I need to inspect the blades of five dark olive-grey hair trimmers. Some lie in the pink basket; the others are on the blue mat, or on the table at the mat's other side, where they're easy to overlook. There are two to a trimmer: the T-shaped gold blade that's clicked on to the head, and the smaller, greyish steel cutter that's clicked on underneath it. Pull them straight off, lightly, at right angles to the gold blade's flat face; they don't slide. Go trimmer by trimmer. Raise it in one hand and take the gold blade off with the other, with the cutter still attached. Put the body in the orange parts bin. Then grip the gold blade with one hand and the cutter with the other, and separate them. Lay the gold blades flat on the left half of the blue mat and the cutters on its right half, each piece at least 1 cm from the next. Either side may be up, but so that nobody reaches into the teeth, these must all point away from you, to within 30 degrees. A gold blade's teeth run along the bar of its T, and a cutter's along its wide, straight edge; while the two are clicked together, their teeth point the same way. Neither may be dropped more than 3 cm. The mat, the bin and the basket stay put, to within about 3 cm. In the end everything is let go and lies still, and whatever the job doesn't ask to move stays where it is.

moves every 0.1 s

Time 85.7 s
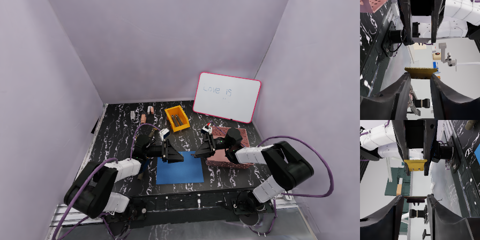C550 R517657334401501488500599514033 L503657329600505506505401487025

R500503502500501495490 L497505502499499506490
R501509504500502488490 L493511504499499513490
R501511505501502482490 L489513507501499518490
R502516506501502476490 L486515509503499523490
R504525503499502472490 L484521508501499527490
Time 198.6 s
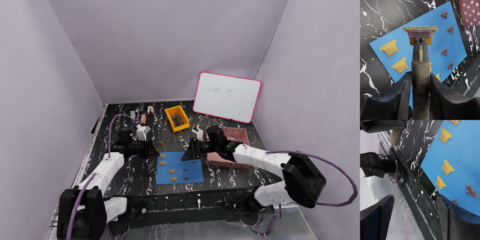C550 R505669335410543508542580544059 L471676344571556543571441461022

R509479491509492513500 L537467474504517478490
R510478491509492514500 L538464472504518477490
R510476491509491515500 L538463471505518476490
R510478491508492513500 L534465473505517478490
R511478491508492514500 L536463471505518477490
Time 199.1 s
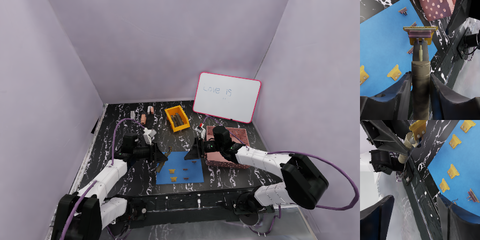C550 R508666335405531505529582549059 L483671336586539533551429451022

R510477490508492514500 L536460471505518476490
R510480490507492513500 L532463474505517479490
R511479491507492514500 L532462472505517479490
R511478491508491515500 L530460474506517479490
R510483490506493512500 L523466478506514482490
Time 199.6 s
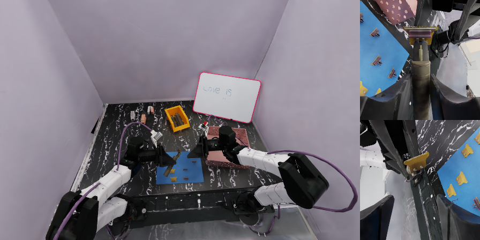C550 R510661336401516501514582555059 L495665328596520521529422445022

R511485490506492512500 L516471483505512486490
R511484490507492513500 L510475489505509489490
R513483491507491515500 L507479491505508492490
R513482492508492515500 L504484491504507495490
R504481490508492514500 L502487492504506496490
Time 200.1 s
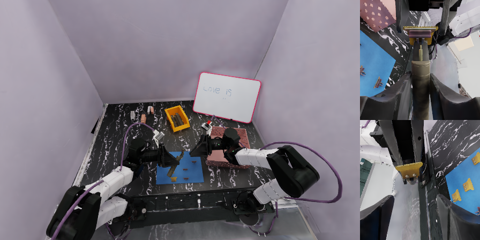C550 R512658336400502496499582557059 L498661327598512517519421442022

R497479488508493512500 L501489492504506497490
R495482488507495508500 L501489492504506497490
R493485489506496505500 L501490492503506498490
R492488491505498503500 L501491493503505498490
R491490494504499502500 L501492496502503498490
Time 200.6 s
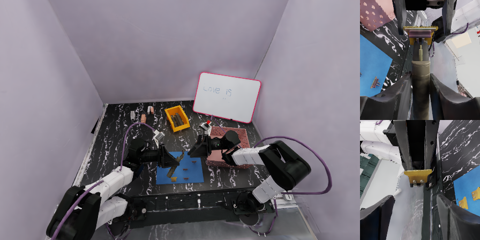C550 R510655333401494490489579560059 L498660325599510513516421441022

R491491497503500502500 L501492498502502499490
R491491500503501502500 L501493500
R492491502503502502500 L501495501
R493489503504502502500 L501497503
R493488503504502502500 L501498503
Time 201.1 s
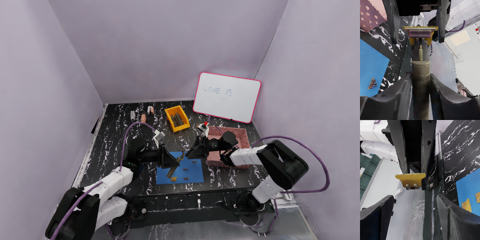C550 R507656332401494489489580559059 L499658324599508511514422439022

R495488503504502502500 L501499503
R496490503504502501500 L500500502
R498491502504502501500 L500502502
R498492502503501501500 L500502502
R499492502503501501500 L500501502
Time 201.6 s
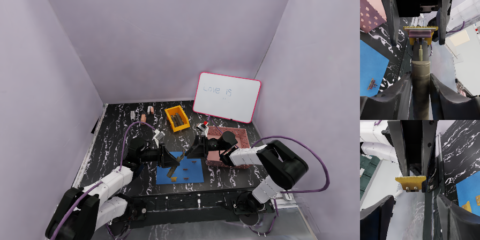C550 R507655332401493490488580559059 L499658324599509511514422439022

R499492502504501501500 L500501502
R499492501503501501500 L500501502
R499494501
R500494499
R500495499
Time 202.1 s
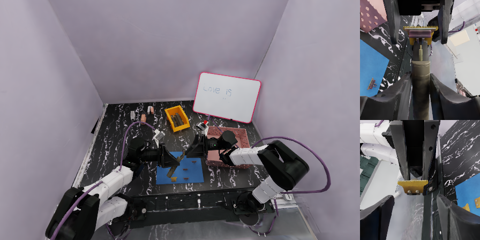C550 R506654333401493490489578561059 L499658324599509511514422439022

R501497499
hold
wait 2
R498501500
R496501499500499499500 L499500500
R493502499500498499500
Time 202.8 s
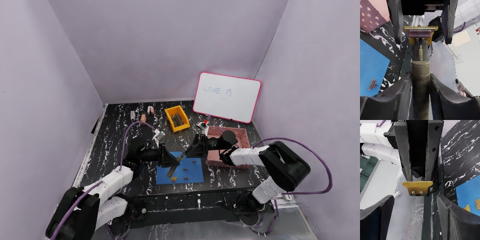C550 R506653333401493490488578562059 L499658325599509512514422439022

R491502499500497500500
R492503499
R493506500499498499485
R495506501499499499485
R497505502499499499489
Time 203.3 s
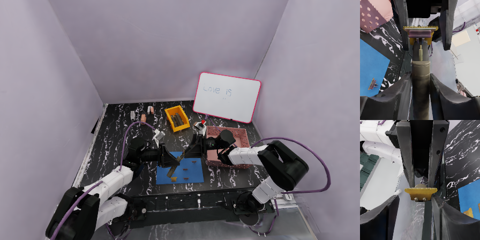C550 R503652332401492487486577563045 L499658325599509512514422439022

R498506502
R499507502
R499508502
R499508502
R499507501
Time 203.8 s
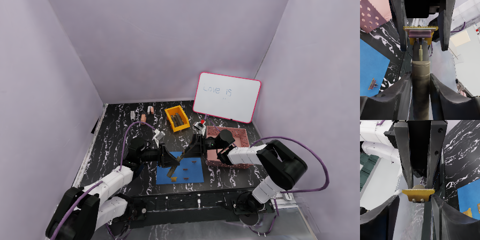C550 R503653332401493487486577562045 L499658325599509512514422439022

R499504500
R500501500
hold
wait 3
R500500500500500500460
R500500500500500501460 L499501500
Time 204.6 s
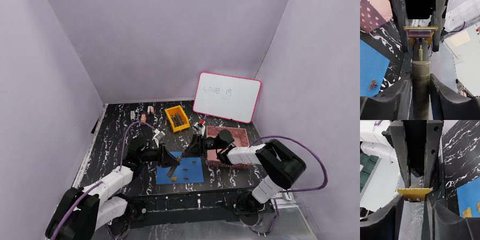C550 R503654332401493487487578561029 L499658325599509512514422439022

R500500500500500500468
R500500501500500500476 L499499499
R500500501500500500476
R500500501500500500476
R505500501 L494499499
R510500501 L490498498
R514501501 L485498498
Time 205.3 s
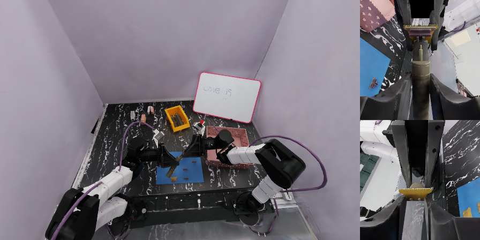C550 R503654332401493486486578561025 L497658325599509512514422439022

R517501501 L484498498
R518501500 L486500497
R516502496 L489504496
R515502493 L490505496
R516503493 L490505497
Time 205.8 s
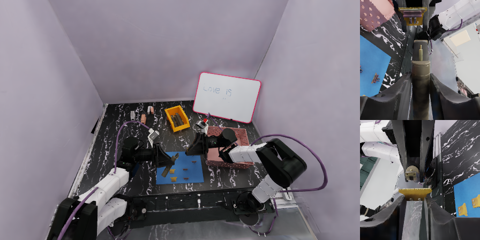C550 R507654335401493487486577562025 L492656324599507512513423437022

R516503493 L490505498
R513502493 L492505498
R510501492 L495505498
R507501492 L498504498
R507501492 L499503499
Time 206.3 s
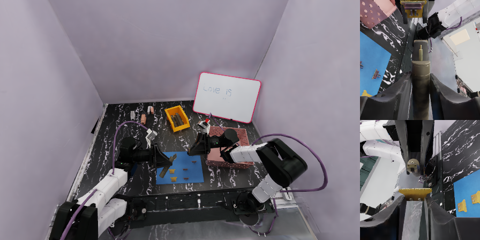C550 R509654335401493486486577562025 L490656324599508511513423438022

R506501493 L499503500
R506501493 L499503500
R505500495 L499503501
R504497497 L500502501
R502497499
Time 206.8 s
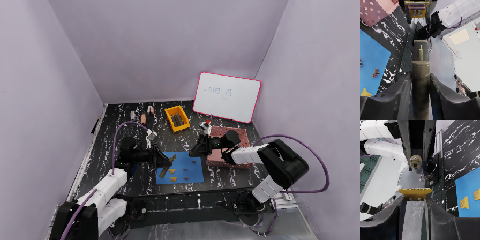C550 R511654333401493486486578561025 L490657323599508511514422439022

hold
hold
hold
hold
hold
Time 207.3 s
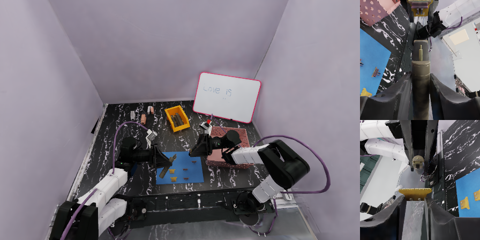C550 R511654333401493486486578562025 L490657323599509511514422439022

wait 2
L501500505501497501490
R499501500498500500490 L501501511501495503490
R499501499497500499490 L502503526502489508490
R499502499495501499490 L503504539502484512490
R499502499494501499490 L504506550503479516490
R499502499492501498490 L504511553502477518490
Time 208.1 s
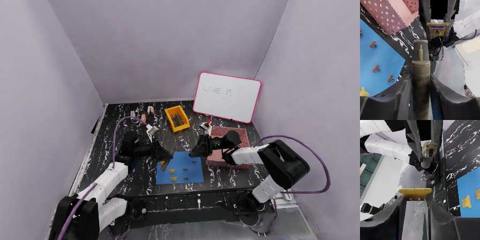C550 R511655332401493486486579559025 L491657334595518524529425441022

R499501501494501499490 L502512539501481515490
R498501501493502499490 L501512540502480515490
R498500500493502498490 L500511543503479516490
R498500501494502499490 L501506537503483513490
R498500501493502499490 L500505543504482514490
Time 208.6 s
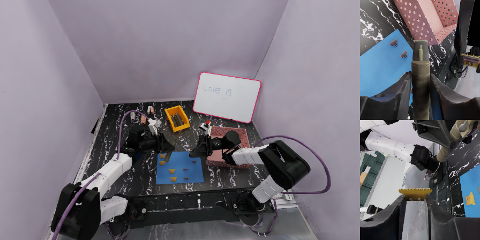C550 R512655332401494487488583555025 L491662347584534542552431449022

R498500501493502499490 L499505545504480515490
R498500501494502499490 L500503538504483513490
R497500501494502498490 L500502542505481514490
R497500501493502498490 L498502545505480515490
R497500500494502499490 L498500539505483512490
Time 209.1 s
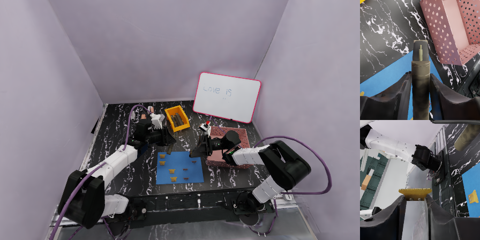C550 R512655332401495488489586550025 L492665360569547555571442461022

R497500500493502499490 L498500543506481513490
R497501499493502499490 L497501545506479515490
R497500499494502499490 L498498539506482512490
R496500499494502498490 L498497543507481513490
R496500499493502498490 L495498545506479514490
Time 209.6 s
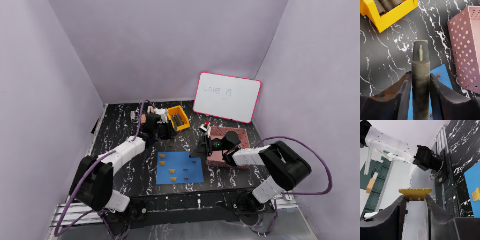C550 R511656332401496489491589545025 L492668373550556567585455474022

R497499499494501499490 L497495539506482512490
R497500500493501499490 L498495543506481513490
R497501499493501498490 L495496543506479514490
R497501500494501498490 L496494537506482512490
R497502499493502498490 L496495540506480513490
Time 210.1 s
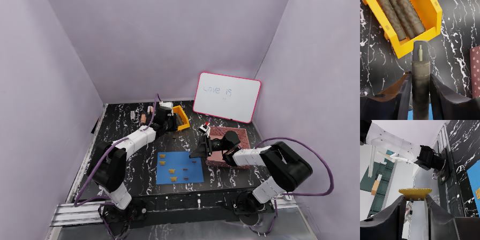C550 R511656332401497489493591540025 L493670387528560575595471488022

R497501499493502499490 L494497540506478514490
R497500499494502499490 L495493536506481511490
R496499499494501499490 L495495539506479512490
R496499499494501499490 L493496539506477514490
R497499499495501499490 L494492534506480512490
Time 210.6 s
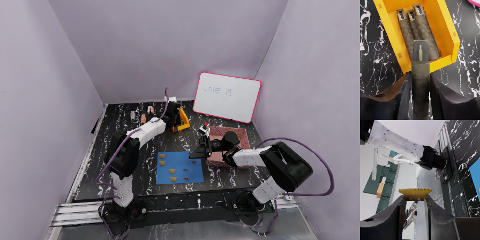C550 R511657331400498490494594535025 L494671402505561579599486505022

R497499499494501499490 L494495536506479513490
R497499499494501498490 L491497534505477515490
R497499499494501499490 L491493531505480512490
R497500498494501498490 L491496532505479514490
R497500498493502498490 L489499530504477516490
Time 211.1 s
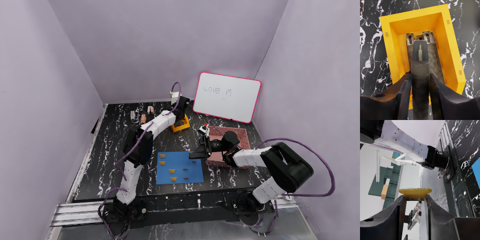C550 R511657331400499491496595530025 L495673415482558579598500522022

R497501498492502498490 L490499531505478515490
R497501498492502498490 L489507524503480514490
R496501498492501498490 L482520505497485511490
R496501498492501498490 L481520498495489507490
R497500498493501499490 L481517493495491504490
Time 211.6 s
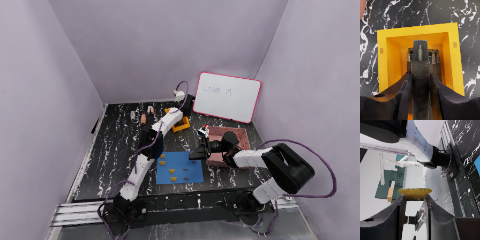C550 R511657330400500492498597522025 L494681423466558574593510534022

R497500499494501499490 L484511496497493502490
R498499499496501499490 L487509499498494501490
R497499499497501499490 L488509501498494500490
R497499499497501499490 L488508501498495500490
R497499499497501499490 L489506501499495500490
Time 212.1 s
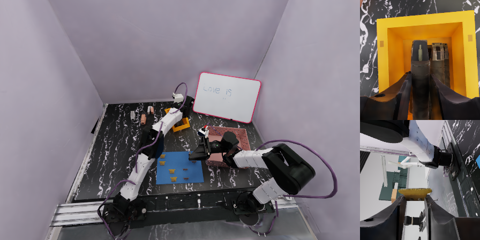C550 R510657330400501493500598518025 L492686422464562570592512536022

R498500499497501499490 L490504501499495500490
L491504501500496500490
R499500500497500499490 L492505501499496500490
L492503501500496500490
L492502501500496501490
